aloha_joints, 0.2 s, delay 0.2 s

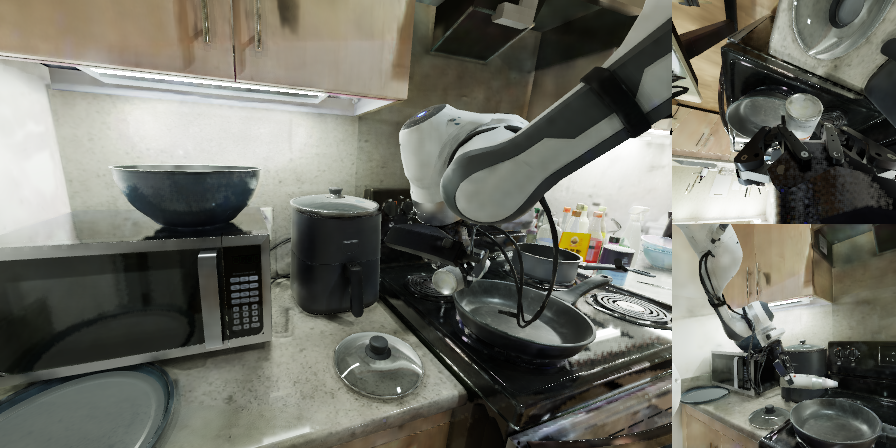R joints 22 0 -12 -129 -36 125 108, 529 -8 150, 10 -47 -88, 97 26 -3, 52. Camera 158 442 386, 88 -41 -24, -41 -91 3
[0.384, 0.002, -0.210, -2.250, -0.628, 2.175, 1.886, 0.59]

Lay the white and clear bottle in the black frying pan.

[0.302, 0.068, -0.286, -2.260, -0.614, 2.160, 2.112, 0.13]
